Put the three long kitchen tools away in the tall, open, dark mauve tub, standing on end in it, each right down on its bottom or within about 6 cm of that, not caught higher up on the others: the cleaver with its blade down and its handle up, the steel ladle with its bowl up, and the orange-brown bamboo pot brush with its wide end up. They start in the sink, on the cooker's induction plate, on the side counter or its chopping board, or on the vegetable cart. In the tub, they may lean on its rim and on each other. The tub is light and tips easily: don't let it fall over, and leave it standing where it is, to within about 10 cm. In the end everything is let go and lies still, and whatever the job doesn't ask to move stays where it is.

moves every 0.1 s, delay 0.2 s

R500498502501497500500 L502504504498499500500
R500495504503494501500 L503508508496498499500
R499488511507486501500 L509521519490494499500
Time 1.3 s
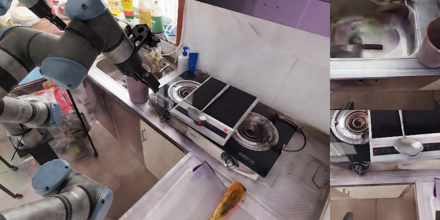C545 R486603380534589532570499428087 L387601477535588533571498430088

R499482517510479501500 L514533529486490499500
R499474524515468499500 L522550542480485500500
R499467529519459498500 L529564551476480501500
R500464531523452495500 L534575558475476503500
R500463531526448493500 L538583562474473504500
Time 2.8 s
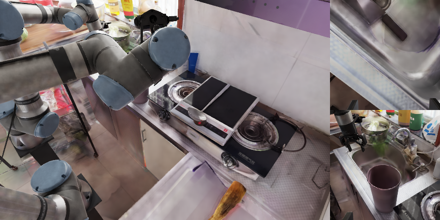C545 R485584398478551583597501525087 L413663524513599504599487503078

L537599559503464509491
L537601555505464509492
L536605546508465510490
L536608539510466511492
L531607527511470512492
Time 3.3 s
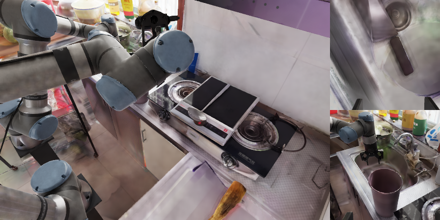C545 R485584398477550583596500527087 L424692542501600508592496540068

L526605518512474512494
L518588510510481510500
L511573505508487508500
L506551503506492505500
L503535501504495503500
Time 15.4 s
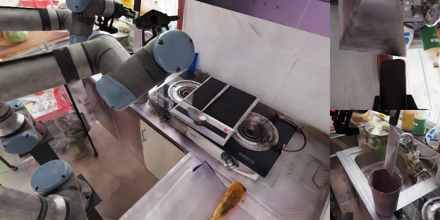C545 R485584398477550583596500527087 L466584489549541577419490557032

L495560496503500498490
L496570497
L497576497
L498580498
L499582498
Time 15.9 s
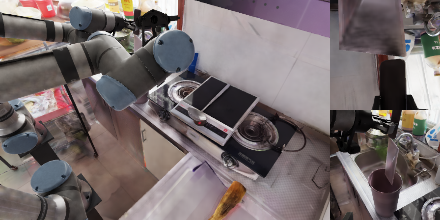C545 R485584398477550583596500527087 L465597489550538578418490557032

L499581498
L499579498
L500571498
L500564498
L500553498
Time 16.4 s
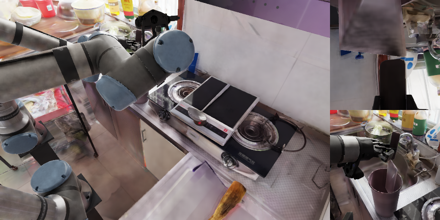C545 R485584398477550583596500527087 L465621489550537578418490557032

L500545499
L500535499
L500527499
L500518499
L500512499
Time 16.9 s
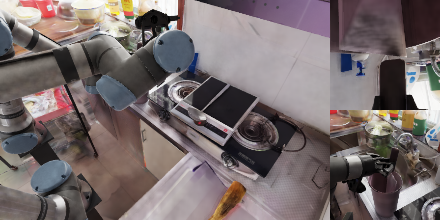C545 R485584398477550583596500527087 L465636489550537578418490557032

L500508499499500500540
L500506499499500500540
L500504499499500500540
L500503499500500500540
L500503499500500500540
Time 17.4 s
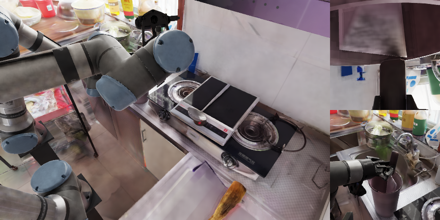C545 R485584398477550583596500527087 L465640488550537578418490557033

L500503499500500500526
L500503499500500500512
hold
hold
hold
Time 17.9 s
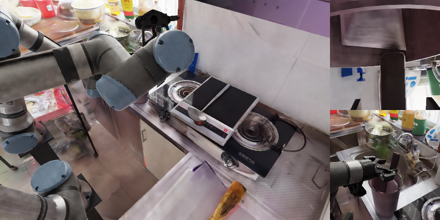C545 R485584398477550583596500527087 L465641488550537578418491557074

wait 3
R505504499498500498500 L499498498
R509509497495500496500 L498497497
R522522492488499490500 L493493490
R534534487481498485500 L489489483
R549549477472492478500 L476480467499501501500
R560560468466486473500 L465472453498501502500
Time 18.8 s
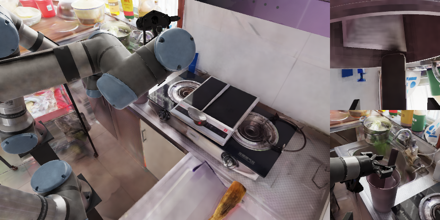C545 R487586397479554581596498527087 L464640487550537578418491557076

R568567460464477471500 L453466461493503507500
R572570455463469471500 L445464473488505512500
R574571451467460474500 L441467496481506515500
R575571450470454478500 L440471514476507517500
R575571449474449483500 L438473525471507516500
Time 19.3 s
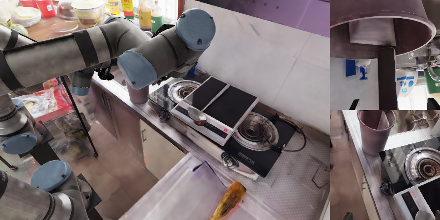C545 R507606387487584552585483549087 L452631477549546574421489560076

R575571449478445487500 L437473531468507514500
R575570448482443491500 L434472531465506511500
R575570448485441494500 L432470530463505507500
R575570447488440496500 L431468527460504503500
R575570447490440499500 L430466526459503499500
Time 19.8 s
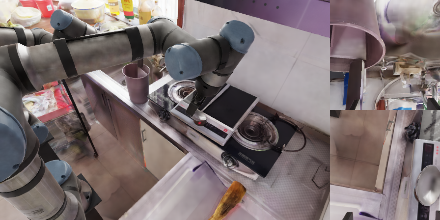C545 R528625374483596524549487586087 L435625485544571554426495567076

R575570447491440501500 L430463524458502494500
R576570447492439502500 L430461524457500491500
R576569446492439504500 L430459524458499486500
R576569446493439506500 L430458525458498483500
R572570447493442507500 L430456526459496478500
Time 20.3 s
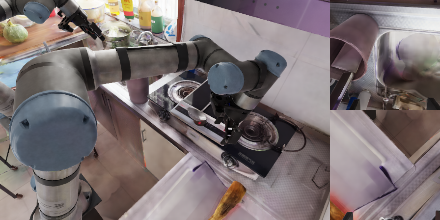C545 R551646358478597500489497599087 L415616493546587518428524566076

R568572448494444508500 L430455526459495475500
R553565456495455508500 L431454526461494471500
R540557463496465507500 L431453527462493469500
R526543474497477505500 L437455525467493469500
R516531482498485503500 L442458524471492470500
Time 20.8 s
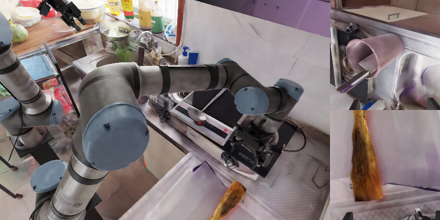C545 R571666344477595480435501576087 L394604501563575482437564544076

R509519489499491502500 L454465520478493475500
R505511493499495501500 L464473516484494481500
R502506496 L477481511490496487500
R501504497 L486489507494497492500
R500503498 L492493504497498496500
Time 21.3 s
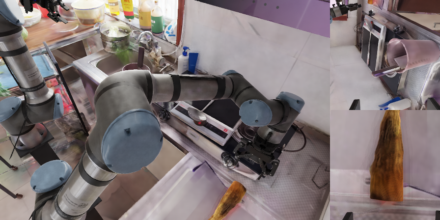C545 R576675338478594475424500565087 L378593507582548469456588518076

R500502499 L496497503
R500502499 L498498502
L499499501
hold
hold
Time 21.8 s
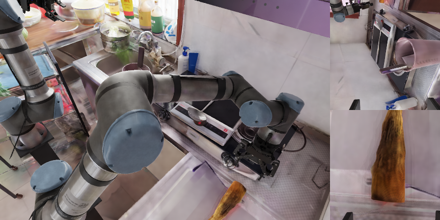C545 R577676338478594474423500564087 L375591508585542469460591514076

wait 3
R499503499
R498507498
R495517493499501501500
R493526489497502503500
R491536483495502504500
R489545479493503506500
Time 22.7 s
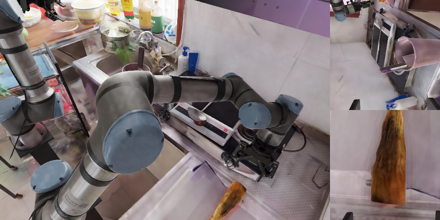C545 R576678337477594474423500564087 L375591508585542470460591514076

R488546479494502505500
R488546481496502503500
R489539484498501502500
R490533488
R493524491499500501488
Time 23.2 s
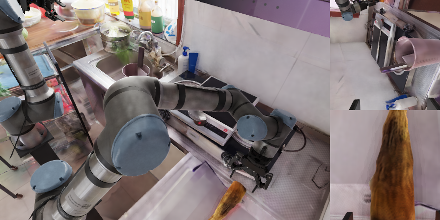C545 R573690332473591469425500566087 L375591508585542470460591514076

R495517494499500500488
R497510496500500500488
R498506498
R499503499
hold
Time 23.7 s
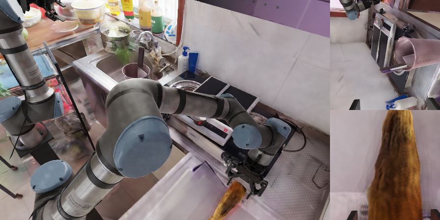C545 R571697329472591469425500566075 L375591508585542470460591514076

hold
hold
hold
R500501500500500500460
R499502499500500500460
R499502499500500500460
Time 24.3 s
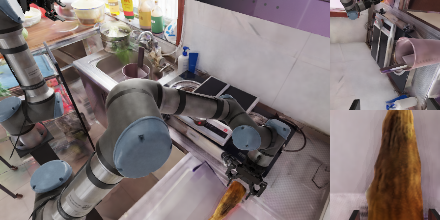C545 R571698329472591469425500566075 L375591508585542470460591514076

R499502499
R500501500500500500460
R500501500500500500460
R500499500499500500460
R500497500499500500460
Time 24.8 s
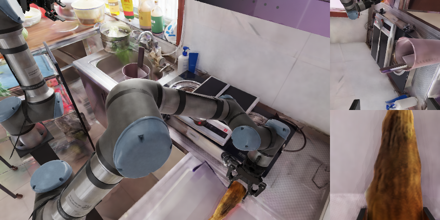C545 R571698329472591469425500566061 L375591508585542470460591514076

R500489500
R500482500
R500464500
R501449501
R501442501
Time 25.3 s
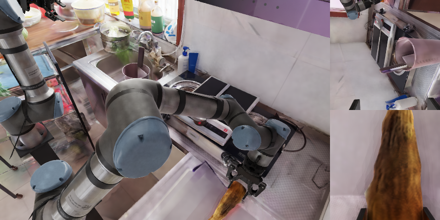C545 R570697329472591468425500566061 L375591508585542470460591514076

R501439501
R501448501
R501458501
R501471501
R501482501
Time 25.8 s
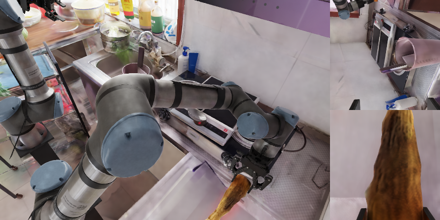C545 R570682329472591468425500566061 L375591508585542470460591514076

R501489501
R501493501
R501495501
R501496500
R501497500
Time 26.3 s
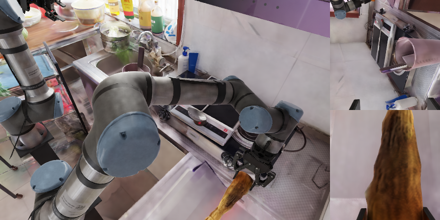C545 R570677329472590468425500566061 L375591508585542470460591514076

R500498500
hold
hold
hold
hold
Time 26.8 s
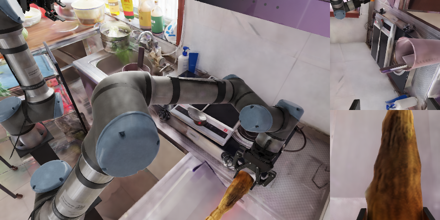C545 R571676329472591468425500566061 L375591508585542470460591514076

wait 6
R497497505501499500490
R494494510501498499490
R485485525502494498490
R478477538502490497490
R466466556503485494490
R457457569504481492490
R449450579506479489490
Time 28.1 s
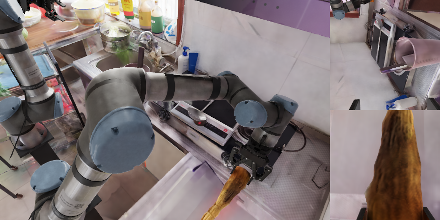C545 R568673334475591468422500563061 L375591508585542470460591514076

R444446584507477488490
R441444587509476486490
R440444588510475485490
R439443588511474484490
R438443588512474484490
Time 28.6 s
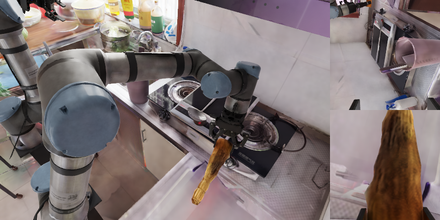C545 R553658357492595470411506545061 L375591508585542470460591514076

R437443589514474483490
R436443589515474483490
R436443589517475483490
R435443589518475483490
R434443588520476484490
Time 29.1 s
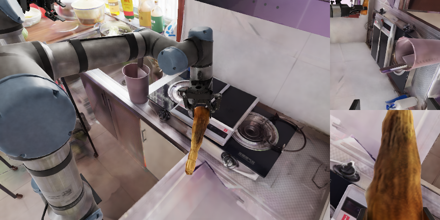C545 R533640387517598486404519519061 L375591508585542470460591514076

R434443588521477485490
R433442588523479486490
R432442588524480488490
R432441587525482489490
R431441587526483491490
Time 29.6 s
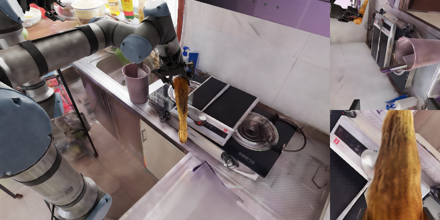C545 R515624411531594510405531503061 L375591508585542470460591514076

R429441586527484493490
R429442586528486495490
R427443586529487497490
R426444586529489500490
R425447587530491503490
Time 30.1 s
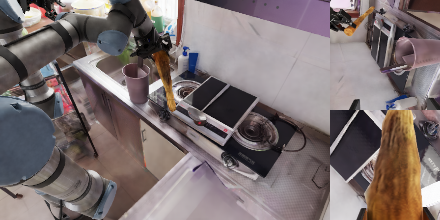C545 R494607437536584540408540497061 L375591508585542470460591514076

R424449587530492506490
R422455588531494510490
R421460589531495513490
R425470582528497515490
R430479575525498517490
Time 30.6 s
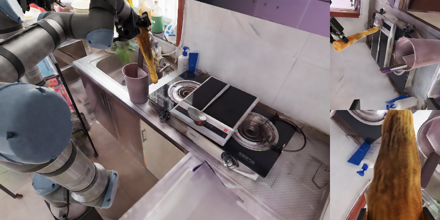C545 R472592463528568567407538500061 L375591508585542470460591514076

R444488558519499515490
R456494544514499512490
R471497528509499508490
R483499517505499505490
R491500509502500503490
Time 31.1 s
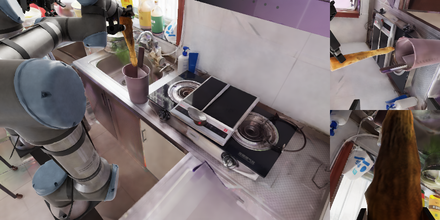C545 R453586484517554583403522506061 L375591508585542470460591514076

R496501505
R498500503
R499499502
hold
hold
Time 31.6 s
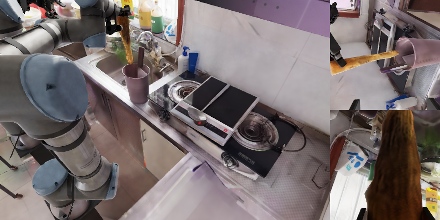C545 R450586487515552584402519506061 L375591508585542470460591514076

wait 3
R500505499
R500509499
R502521498
R503532497501499499490
R505547496
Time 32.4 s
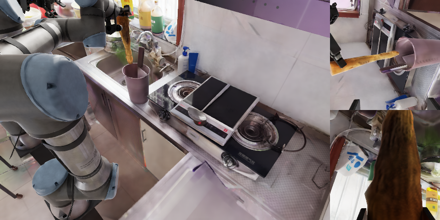C545 R450586487515552584402519506061 L375591508585542470460591514076

R506559495
R505569496
R503576496
R502580497
R501581498
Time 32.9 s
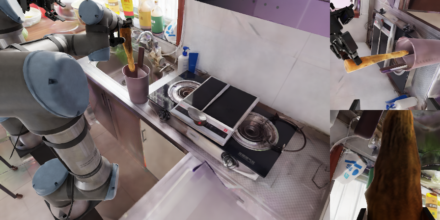C545 R451600486515551585402519506061 L375591508585542470460591514076

R501580498
R501578498
R501571498
R501564498
R501553498
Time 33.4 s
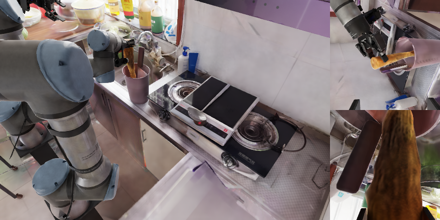C545 R451626486515551585402519506061 L375591508585542470460591514076

R501545498
R501534499
R501526499
R500518499
R500511499
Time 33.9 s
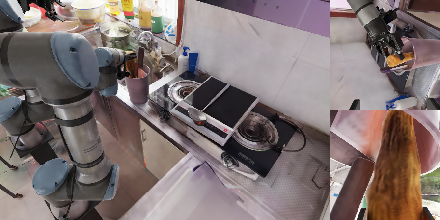C545 R451639486515551585402519506061 L375591508585542470460591514076

R500507499500500500527
R500505499500500500527
R500504499500500500527
R500503499500500500527
R500502499500500500525
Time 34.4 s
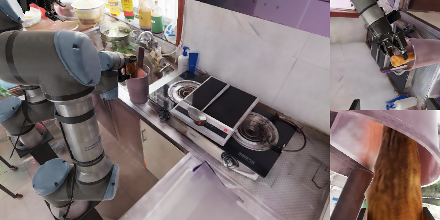C545 R451642486515551585402519506062 L375591508585542470460591514076

R500502499500500500509
hold
hold
hold
hold
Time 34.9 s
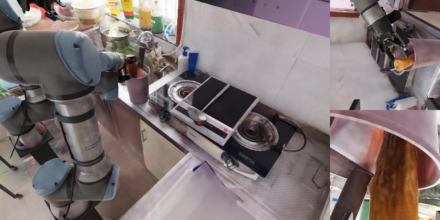C545 R451643486515551585402519506088 L375591508585542470460591514076

hold
R500498498
R500497497
R498491489
R497486482
R495474461500501502500
R494465443500502503500
R507464433501512513500
R521467427502520523500
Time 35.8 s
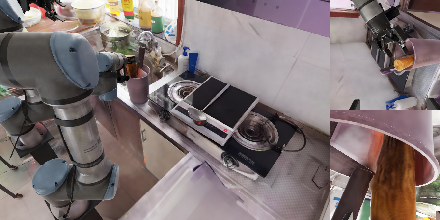C545 R451640481515551585402519506088 L375591508585542470460591514076

R537478436504530533500
R550487445505537540500
R558495454507542544500
R561499460508544546500
R563502463509546547500
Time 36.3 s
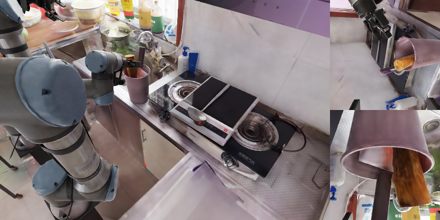C545 R458632462520554582404494528088 L375591508585542470460591514076

R563503465510547547500
R562503466511547546500
R562504466512548545500
R561504466512549544500
R561505466513549544500
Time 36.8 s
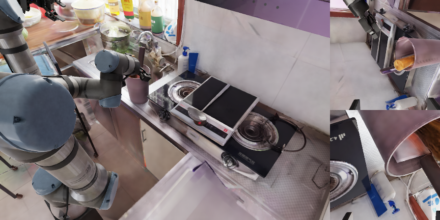C545 R478633450531560574446447566088 L375591508585542470460591514076

R560505466514550543500
R559506466514551543500
R558507466515551542491
R557507466515552541491
R557508466515552540486
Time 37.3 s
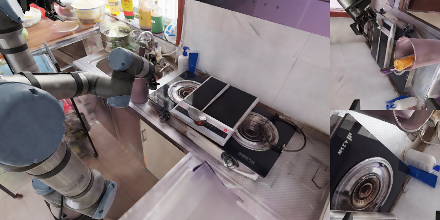C545 R494635441538566565506429570088 L375591508585542470460591514076

R556508466515552539486
R555508466516553539488
R554508466516554538490
R553508467516554537489
R552509467516555537491
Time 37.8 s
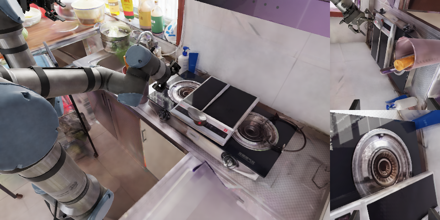C545 R513638430541575553571438534073 L375591508585542470460591514076

R552509467516555536491
R551509468517555536493
R551512469516556535500
R551515471516556534500
R546519478514548528500
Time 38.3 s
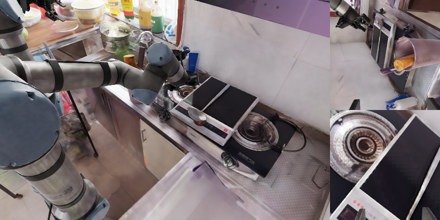C545 R528641420538582543592470477063 L375591508585542470460591514076

R540522484511539523500
R530520491508527516500
R522516495505518510500
R514510498503511506500
R508506499502506503500
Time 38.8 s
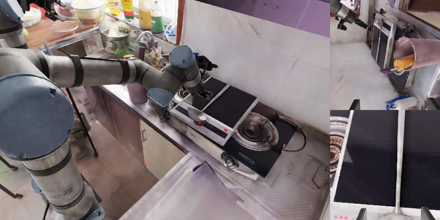C545 R540646415534586538579496439062 L375591508585542470460591514076

R504502500501503502500
R502500500
hold
hold
hold
